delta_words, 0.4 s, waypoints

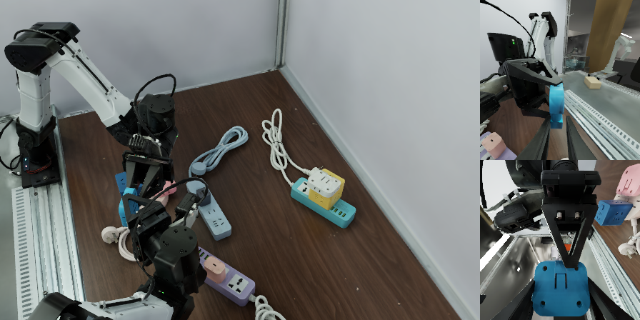R -197 684 514, -64 0 77, -1 100 -1, 65. L -200 695 554, -21 1 -98, -98 -4 21, 24. Camera 896, 0 73 69, 100 0 0

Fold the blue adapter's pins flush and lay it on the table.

R right 2 down 7 tipnear 1 cw 2 close 41 L right 4 up 2 near 3 ccw 9 tipright 1 close 1
